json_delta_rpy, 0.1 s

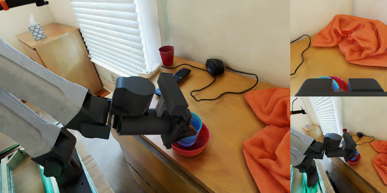R 308 -144 89, 87 -30 -39, -38 -91 -14, 2. Camera 100 -357 453, 34 71 -61, 83 -54 -17

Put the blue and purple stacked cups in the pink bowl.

{"arm": {"rotation": {"roll": -0.1, "pitch": 0.2, "yaw": -0.1}, "grip": 0.30}}
